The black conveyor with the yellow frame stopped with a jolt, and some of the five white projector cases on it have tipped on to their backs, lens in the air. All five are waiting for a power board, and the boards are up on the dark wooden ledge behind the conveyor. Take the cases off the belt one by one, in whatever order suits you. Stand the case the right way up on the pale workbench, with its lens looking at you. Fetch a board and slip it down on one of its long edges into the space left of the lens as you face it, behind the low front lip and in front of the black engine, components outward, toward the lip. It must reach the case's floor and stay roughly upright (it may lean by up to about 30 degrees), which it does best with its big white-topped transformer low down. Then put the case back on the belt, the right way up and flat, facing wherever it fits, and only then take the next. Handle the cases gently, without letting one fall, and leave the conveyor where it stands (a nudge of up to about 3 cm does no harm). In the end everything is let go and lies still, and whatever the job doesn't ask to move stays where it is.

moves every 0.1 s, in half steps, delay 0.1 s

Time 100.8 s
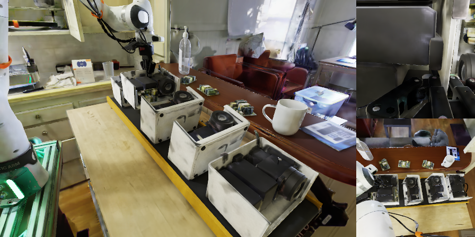C529 R466581489507599487445515582008e405480396

R521510497
R520498498
R518492500
R517492498
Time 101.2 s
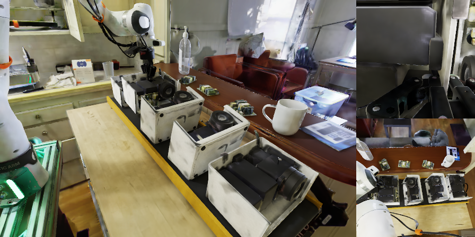C529 R466584488507599488445514582008e406480396

R517492498
R514510498
R508526500
R504542502
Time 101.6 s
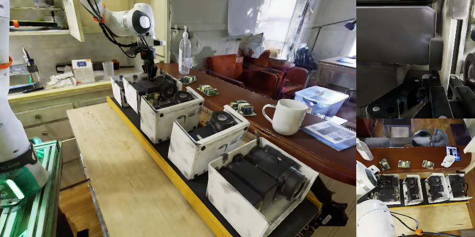C529 R468584488508599488445515582008e406481396

R500554503
R497560503
R497558503
R497552503
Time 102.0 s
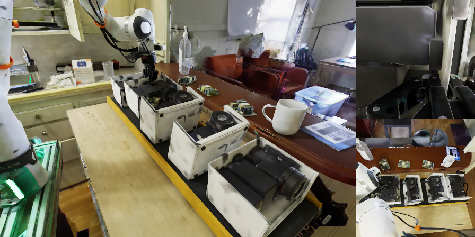C529 R469589488509599488445515582008e407482397

R497546503
R497540503501502501493
R497536503
R496534501
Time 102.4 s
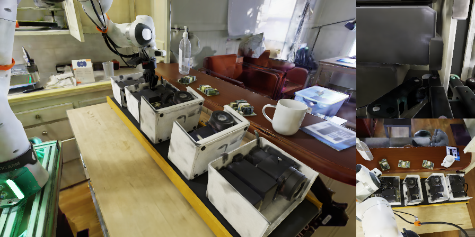C529 R469596488508599488445514582008e410483398

R496532501
R494530503
R494532503
R493532501
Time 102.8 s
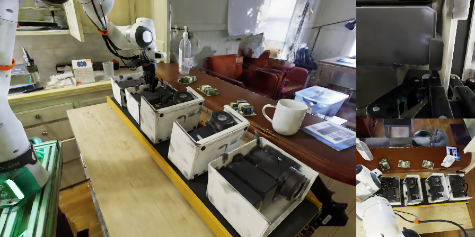C529 R469598488508599489445514582008e410484399

R494530500
R494528500
R494528500
R494528500
R494528500
R494528500
R494528500
R497514500501500501521
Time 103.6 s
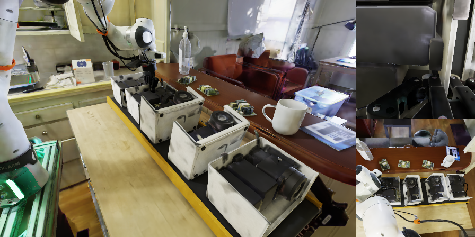C529 R469598488508599489445514582008e410484399

R500500500500500500521
R499488501500500500520
R496476501500500500510
R491448505
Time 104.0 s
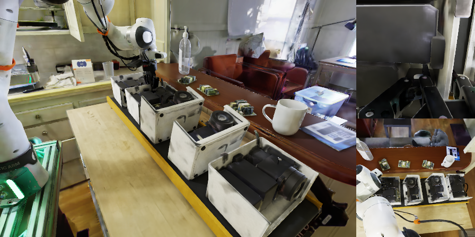C529 R470597488509599489445514583029e410484399

R486426505
R480400496501498504500
R474382492505498506500
R472364474512496508500
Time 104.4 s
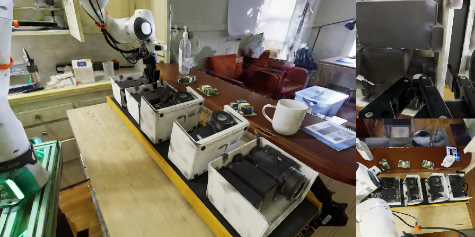C529 R471587489512599491446514583029e406481396

R472352460515494508500
R481356431518494508512
R488366409518494508511
R502394380515494511510
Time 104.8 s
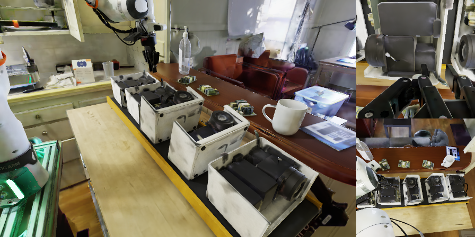C529 R472564486512599500445507583035e397474389

R516416362514494512500
R529444347513492515500
R538462342513492515500
R543482345512492516500
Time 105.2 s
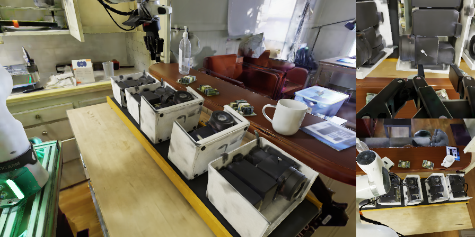C529 R478549466509599507444500583041e386470379

R546496351510492518500
R548516359510492520500
R554530368512492522500
R557550376512492522500
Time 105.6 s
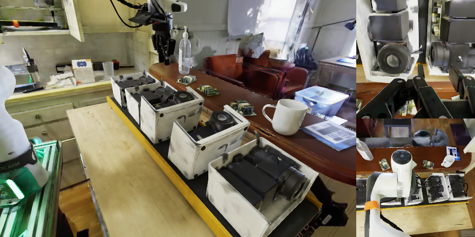C529 R489547441504599510444494582041e383469373

R563566384510492523500
R569586392510492526500
R576596399510492526500
R566598427510492523500
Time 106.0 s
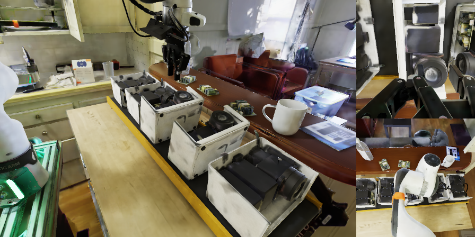C529 R499555419496599512443487581041e390469372

R555598453510492520500
R530580489509494516500
R515564514509494510500
R507536526508496506500
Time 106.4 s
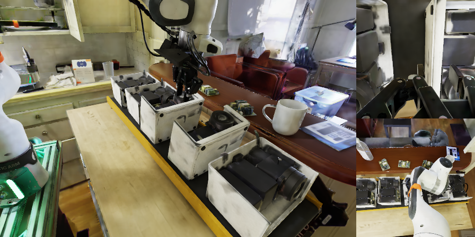C529 R506569408487598513444482581041e401472372

R506518527508496503500
R504506526508496503500
R504504526508496500500
R504504526508496500500
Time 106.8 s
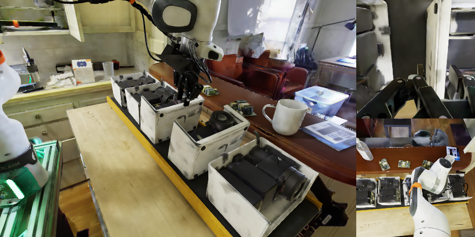C529 R506572408486598513444481580041e403473373

R503504524508496503500
R502506520507498502500
R504506513
R503504506
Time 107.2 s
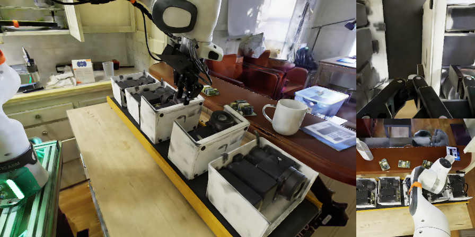C529 R506572411485598516443479579041e403473373

R504502502
hold
hold
hold
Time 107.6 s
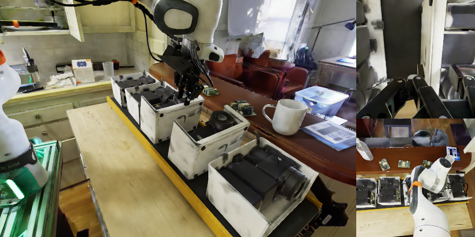C529 R507573411485597517443478579041e404474373

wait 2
R497516500
R496532504
R493550507
R488562508
R485560508
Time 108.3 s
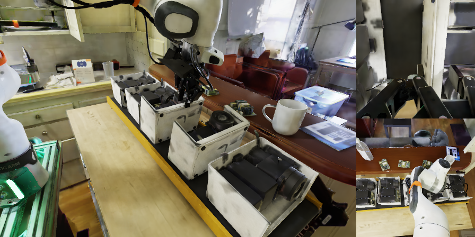C529 R507576412485597517443478579041e406474373

R484554506
R486538505
R486526505
R487514504
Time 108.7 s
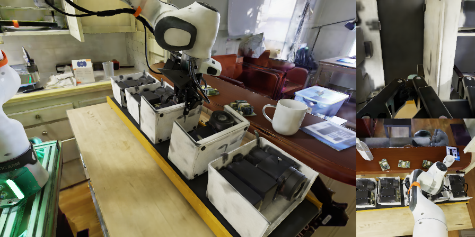C529 R506584413485597517443478579041e408475374

R489508502
R490506501
R490504501
R490504501
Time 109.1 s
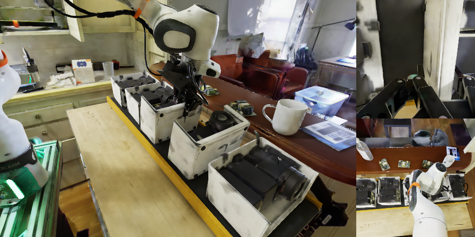C529 R506585413485597517443478579041e408475374

R493500501
R494496500
R496494498
R497494497
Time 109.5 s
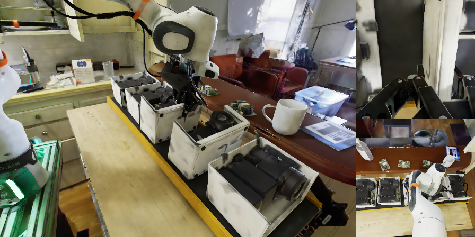C529 R505586414485597517443478579041e408475374

R497496497
R497498497
hold
hold
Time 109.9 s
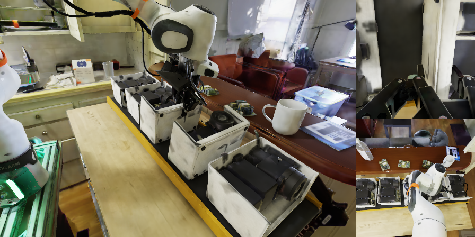C529 R505585413485597517443478579041e407475374

hold
hold
hold
R503500500500498500460
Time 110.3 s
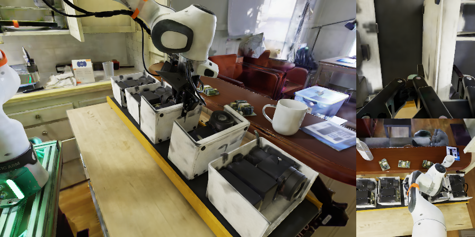C529 R505585413485597517443478579041e407475374

R503500500500498500460
R503500500500500500463
R503500500500500500473
R501500501500500500481
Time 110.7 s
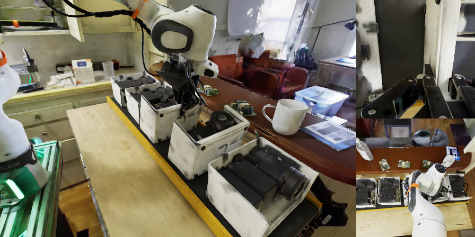C529 R505585413485597517442478579020e407475374

R503500500500500500480
R503498500500500500480
R503500500
R503500500
R501498501
R503498500
R503480500
R503462500
R503428497501500501490
R498396491503502503490
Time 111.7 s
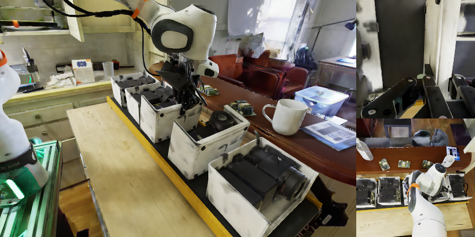C529 R505584413486598517442478579021e406475374

R488378465511508509490
R480374442519516515490
R468376408533526522490
R462382381544532525490
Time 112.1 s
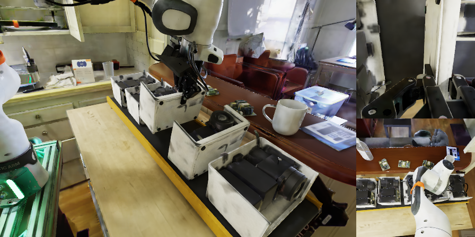C529 R505570409483596523447471580021e403473371

R456386367551534527490
R450386364555536526490
R447388373558536523490
R447390381558536520490
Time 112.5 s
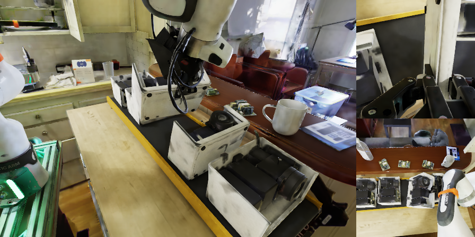C529 R499555388478584549467446578021e398471365

R444404384554540516490
R441416384552544513490
R437440382548550508490
R430458380548554505490
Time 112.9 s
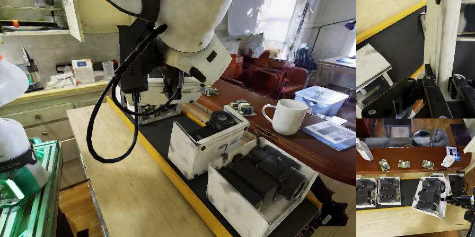C529 R493544368486566573488425565021e394471358

R423482378541562501490
R420498378538566498490
R424520388531572496490
R432538397526576493490
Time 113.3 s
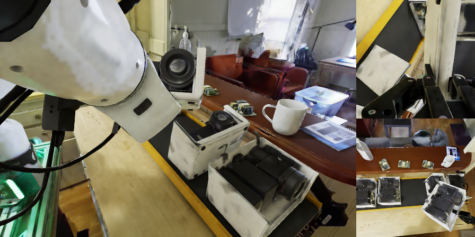C529 R484543345511552585507414551021e386469354

R441562413520578493490
R447574426517576492490
R456592442515576492490
R466604453510576493490
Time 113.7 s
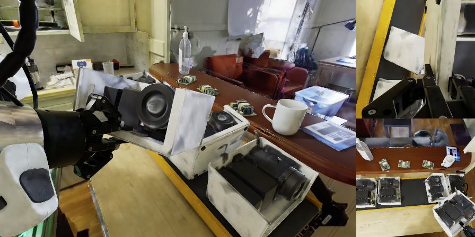C529 R476556327545544577522410539021e377469354

R472616463509576495490
R478624469506576495490
R482622474504574496490
R483622475504570496490
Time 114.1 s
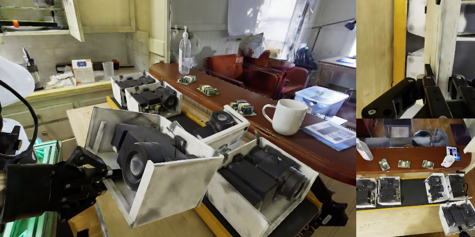C529 R474576318573542554534409526021e373468354

R488612481504554496490
R494606484503542497490
R501590489501524499490
R506578492500512500490
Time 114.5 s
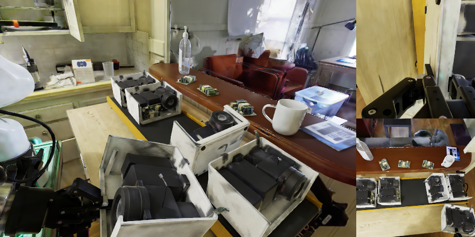C529 R471594315586541531538409514021e379469352

R509556495
R513536496
R514514495502498493490
R514500495502498493490
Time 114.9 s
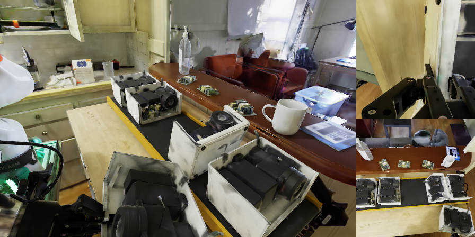C529 R470604315586543527541410513021e389471348

R513490496502498493490
R513484496503500492490
R513480499503500492490
R513480499503500492490
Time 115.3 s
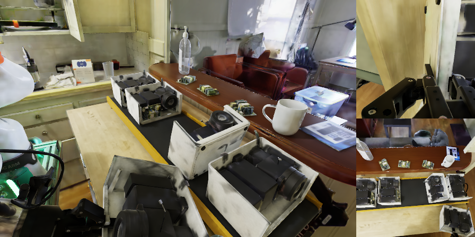C529 R470606315586543528541410513021e393472347

R510484499503500494490
R506490500
R501494499
hold
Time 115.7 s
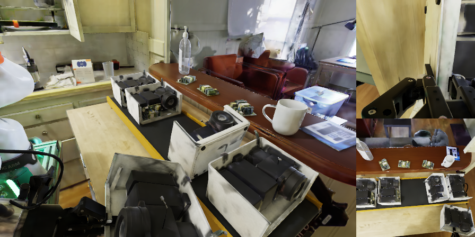C529 R472605315587540528538409513021e393472347

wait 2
R499512501
R499526501
R499536501
R499544499
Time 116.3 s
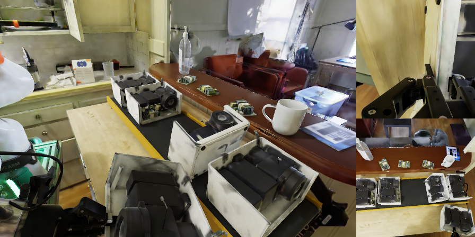C529 R472605315587540528538408511021e394473346

R499540499
R500532497
R500520497497498503517
R501510499496498504517
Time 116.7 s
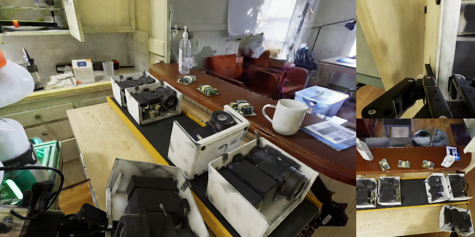C529 R472610315587540528539408510021e399475344

R493522498494498508517
R480540496492498512509
R470560497492498518500
R463576495490498522500
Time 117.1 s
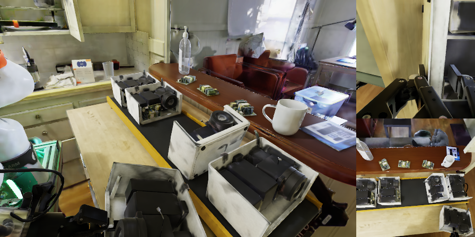C529 R472610314587540528539409511038e400475344

R461582495489498523500
R462582494489498523500
R468574494490498522500
R472564496493496519500
